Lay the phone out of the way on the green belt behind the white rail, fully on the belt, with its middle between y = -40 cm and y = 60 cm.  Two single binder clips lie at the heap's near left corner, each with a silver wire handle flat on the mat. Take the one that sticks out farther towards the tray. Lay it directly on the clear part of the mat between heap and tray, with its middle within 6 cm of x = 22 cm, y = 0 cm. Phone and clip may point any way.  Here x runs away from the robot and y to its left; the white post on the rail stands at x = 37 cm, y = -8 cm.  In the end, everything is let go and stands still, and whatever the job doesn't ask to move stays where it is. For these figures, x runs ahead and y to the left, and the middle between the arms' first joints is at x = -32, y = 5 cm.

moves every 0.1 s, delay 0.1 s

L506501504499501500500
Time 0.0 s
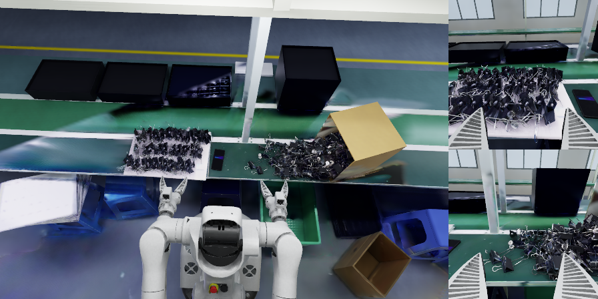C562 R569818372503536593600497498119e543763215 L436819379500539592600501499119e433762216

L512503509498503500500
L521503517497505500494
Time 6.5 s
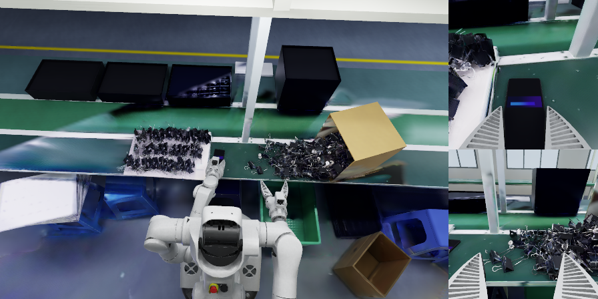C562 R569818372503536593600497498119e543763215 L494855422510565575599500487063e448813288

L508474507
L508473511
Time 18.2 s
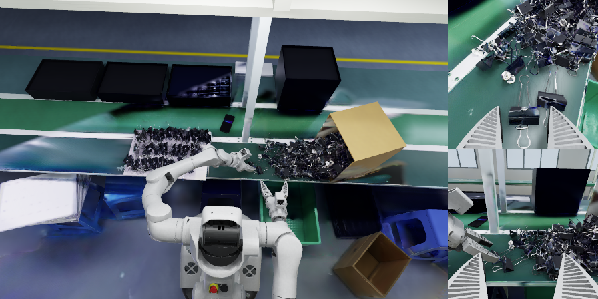C562 R569818372503536593600497498119e543763215 L547851414558577528544500410073e422770360

L502510500
L500507500
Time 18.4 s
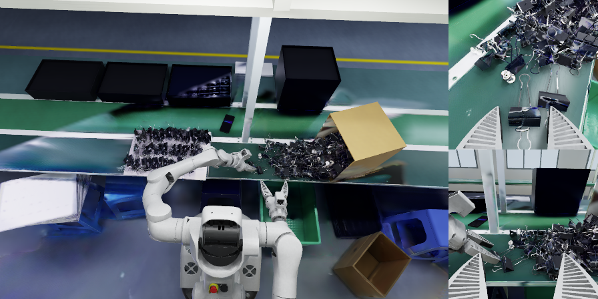C562 R569818372503536593600497498119e543763215 L548853414558577528544499410073e423770360

L500505500
L500503501
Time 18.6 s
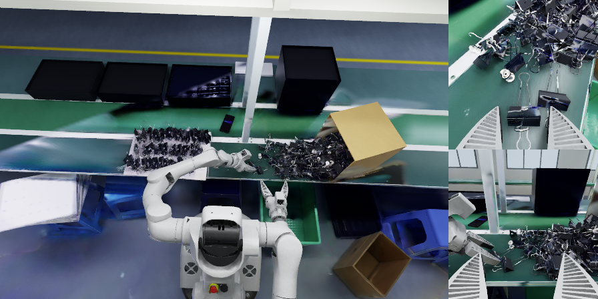C562 R569818372503536593600497498119e543763215 L548854414558577528544499410073e423770360

L499503500
L500502500500501500460
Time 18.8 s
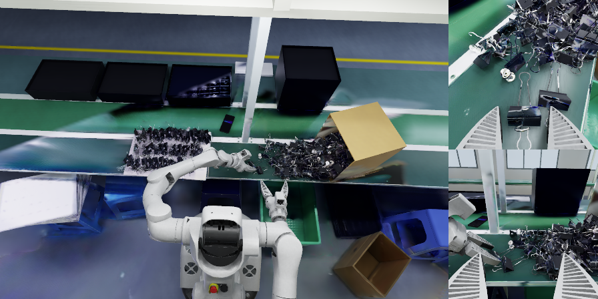C562 R569818372503536593600497498119e543763215 L548854414558577528544499410073e423770360

L500502500500501500460
L499501502500500500460
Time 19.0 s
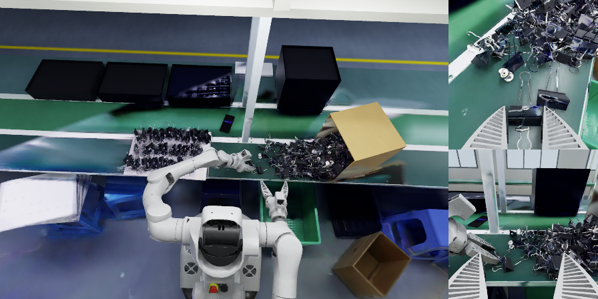C562 R569818372503536593600497498119e543763215 L548854414558577527543499410051e423770360

L498501502500499501460
L498501502500500501460
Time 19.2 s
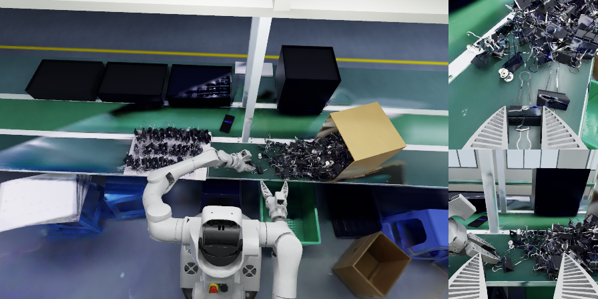C562 R569818372503536593600497498119e543763215 L548854415558577528544499410051e423770360

L500501499500500500460
L500497499
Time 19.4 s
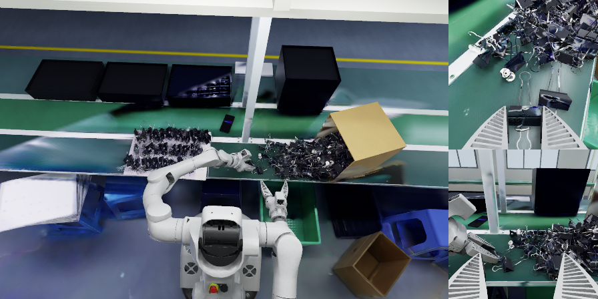C562 R569818372503536593600497498119e543763215 L548854415558577527544499410051e423770360

L500494500
L498487500
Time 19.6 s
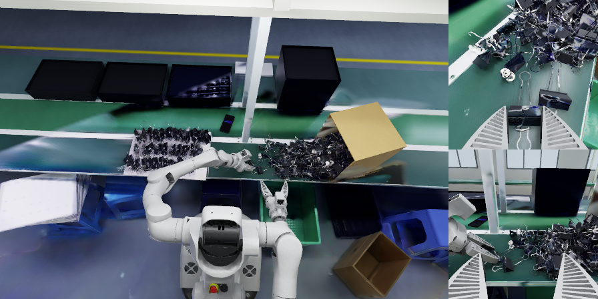C562 R569818372503536593600497498119e543763215 L547854415558577528544500410051e423770360

L497481499
L492478500
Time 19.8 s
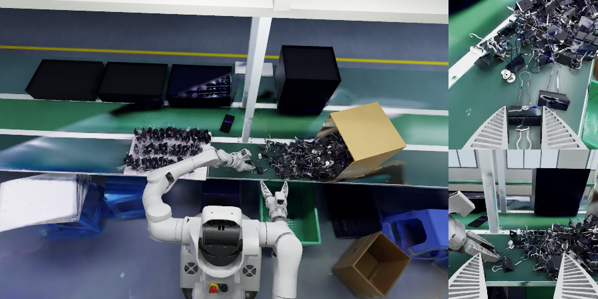C562 R569818372503536593600497498119e543763215 L547850415558577528544499410051e422769360

L489479500e488485503
L489485500e489485503
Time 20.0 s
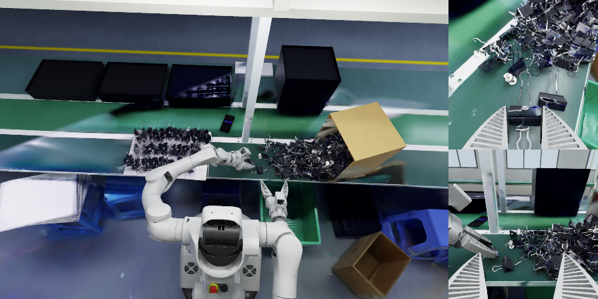C562 R569818372503536593600497498119e543763215 L545847414558577527544499410051e420767360

L491488503
L496493501
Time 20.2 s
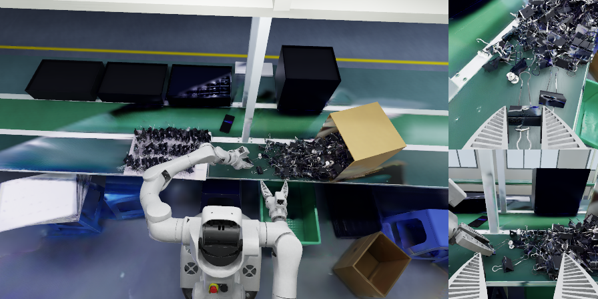C562 R569818372503536593600497498119e543763215 L543845415558577528544499410051e418765360

L499496500
L500497500
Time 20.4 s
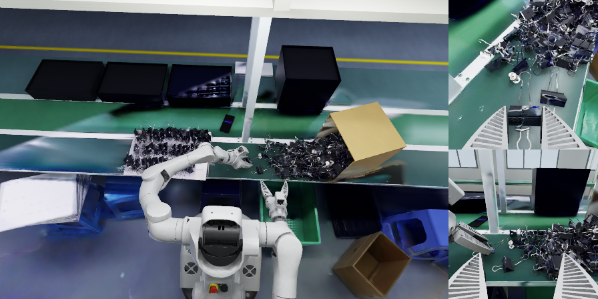C562 R569818372503536593600497498119e543763215 L542844415558577528544500410051e418765360

L501497500
L501498499
L501498499
L501498499
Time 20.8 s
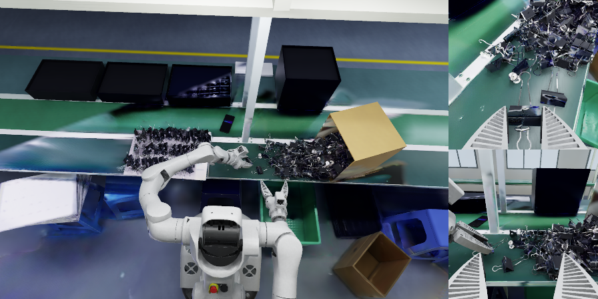C562 R569818372503536593600497498119e543763215 L542844415558577528544499410051e418765360

hold
hold
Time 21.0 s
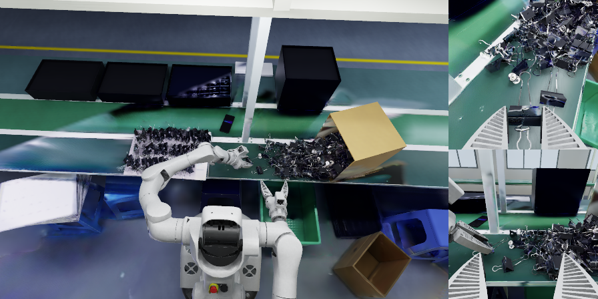C562 R569818372503536593600497498119e543763215 L542844415558577528544499410051e418765360

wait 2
L495501501
L489501503
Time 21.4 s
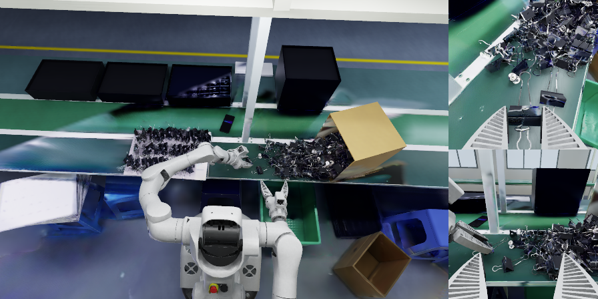C562 R569818372503536593600497498119e543763215 L542844414558577528544499410051e417764360

L476503507
L467504511
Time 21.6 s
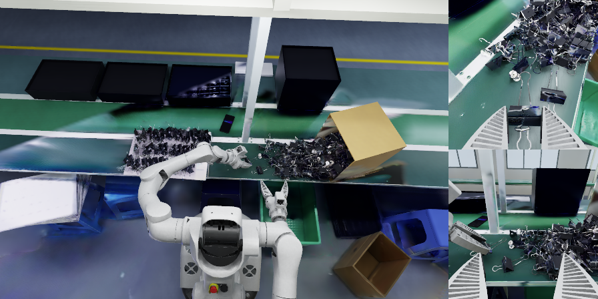C562 R569818372503536593600497498119e543763215 L539844415558577527544498410051e414763359

L473504509
L473504509
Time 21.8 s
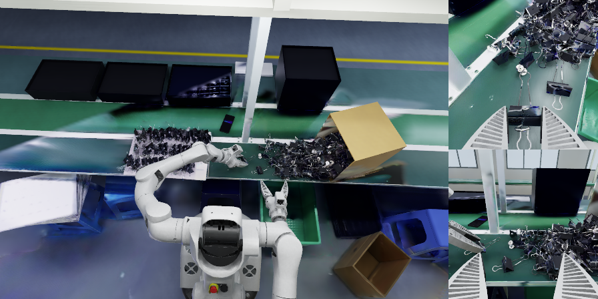C562 R569818372503536593600497498119e543763215 L533845417558577527544499410051e410762358

L470505509
L468506510
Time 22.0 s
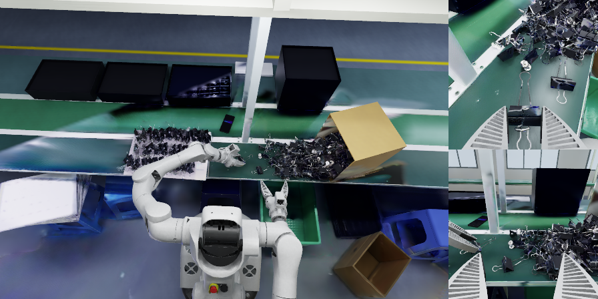C562 R569818372503536593600497498119e543763215 L528845418558577527544499410051e407761356

L473508508
L479510507
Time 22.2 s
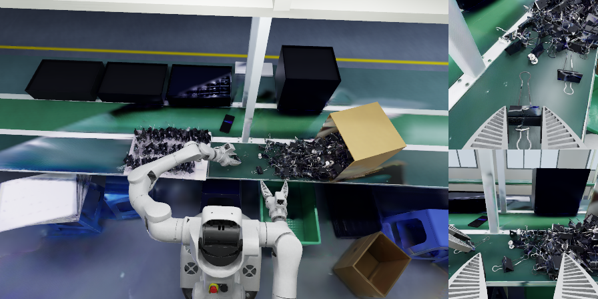C562 R569818372503536593600497498119e543763215 L523846420558577527544499410051e404759355

L482510506
L485509504
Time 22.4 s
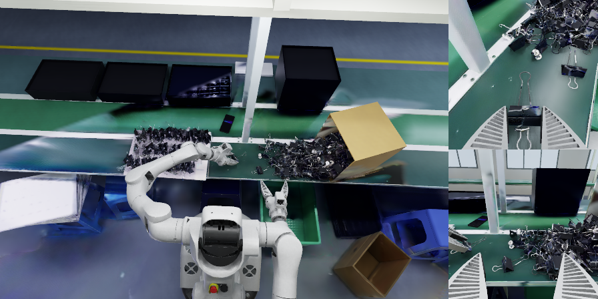C562 R569818372503536593600497498119e543763215 L519848421558576528544499410051e402759354

L491507502
L494508501
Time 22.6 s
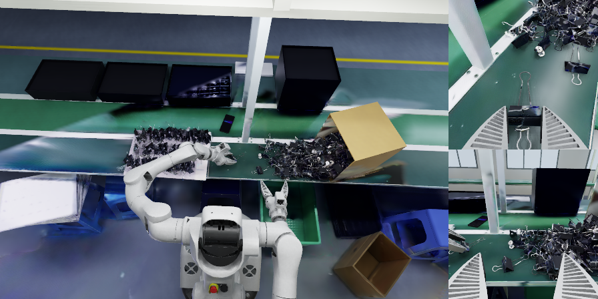C562 R569818372503536593600497498119e543763215 L518849422558577528544499410051e401758353

L495509501
L495510501
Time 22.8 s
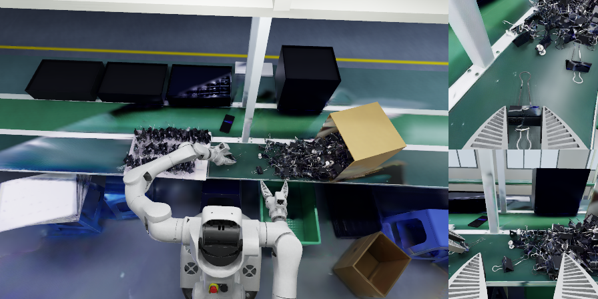C562 R569818372503536593600497498119e543763215 L517850422558577528544499410051e401759353

L495509501
L495508500
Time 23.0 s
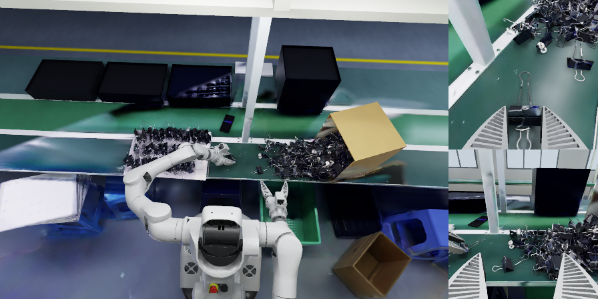C562 R569818372503536593600497498119e543763215 L516851422558576528544499410051e401759353

L496507500
L497508500
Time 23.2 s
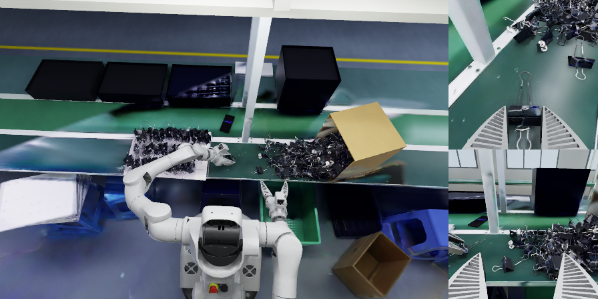C562 R569818372503536593600497498119e543763215 L516852422558576528544499410051e401759353

L498508500
L498506500
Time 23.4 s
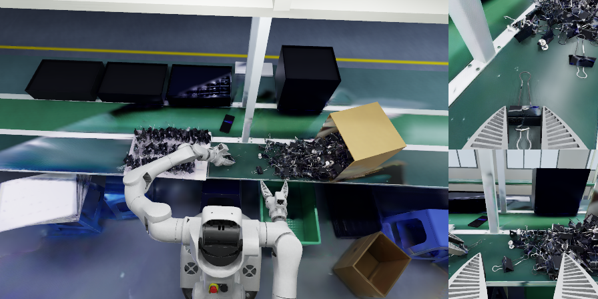C562 R569818372503536593600497498119e543763215 L515853422558577528544499410051e401759353

L499504500
L500503500
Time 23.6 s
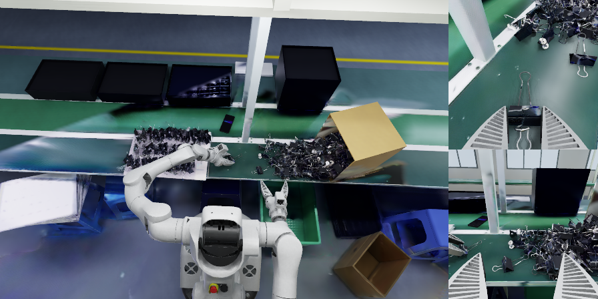C562 R569818372503536593600497498119e543763215 L515853422558577528544499410051e401759353

L500503499
L499503499
L499503499
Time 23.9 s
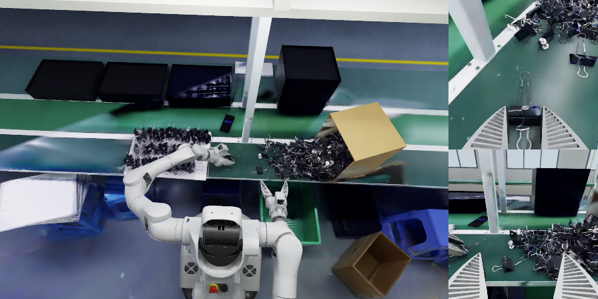C562 R569818372503536593600497498119e543763215 L515853422558577528544499410051e401760353

L499502500
hold
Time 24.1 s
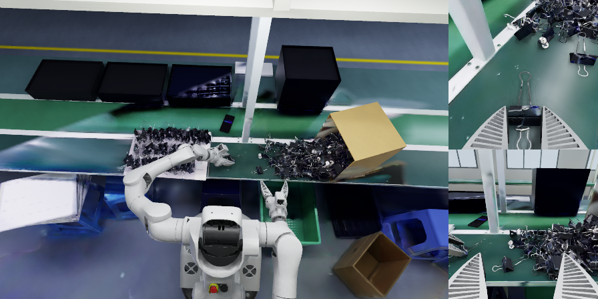C562 R569818372503536593600497498119e543763215 L515854422558577528544499410051e401760353

hold
hold
L500501500500500500528
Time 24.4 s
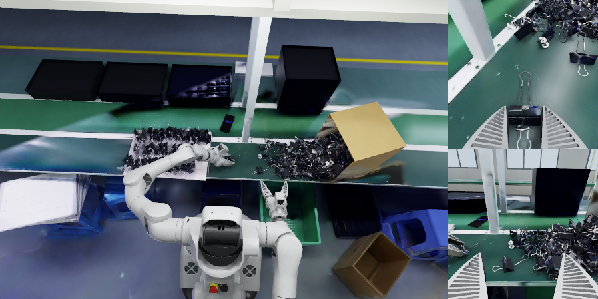C562 R569818372503536593600497498119e543763215 L515854422558577528544499410051e401760352

L500500500500500500528
L500500500500500500526
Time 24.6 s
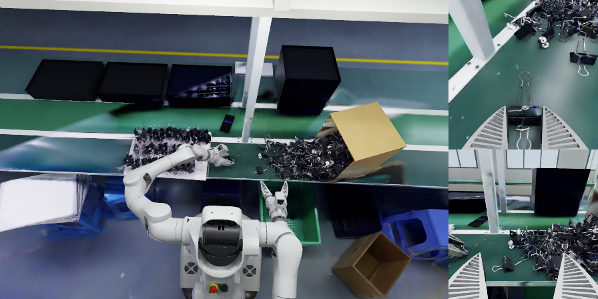C562 R569818372503536593600497498119e543763215 L515854422558577528544499410073e401760352

L500500500500500500505
hold
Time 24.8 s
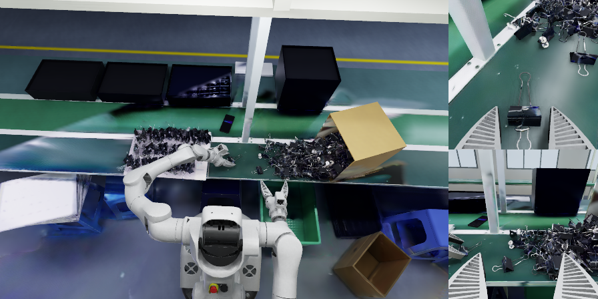C562 R569818372503536593600497498119e543763215 L515854422558577528544499410076e401760352

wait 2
L500495500
L500491500
L498477499
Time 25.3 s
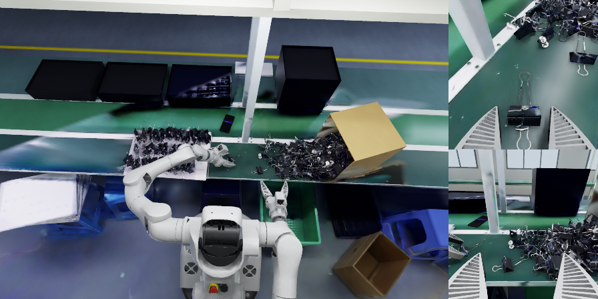C562 R569818372503536593600497498119e543763215 L515853422558577528544499410076e400759352

L496467498
L492461498
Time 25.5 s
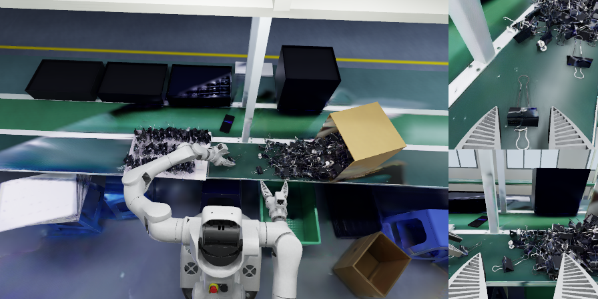C562 R569818372503536593600497498119e543763215 L515847421558577527544499410076e399757352

L488460496
L489469497
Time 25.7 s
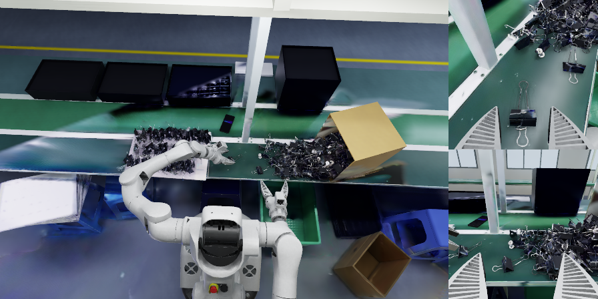C562 R569818372503536593600497498119e543763215 L513839420558577527544499410076e396754351

L492479498
L496490499
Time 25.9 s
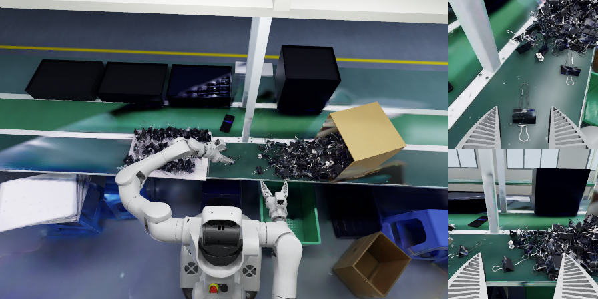C562 R569818372503536593600497498119e543763215 L511835420558577528544499410076e395751350

L499495500
hold
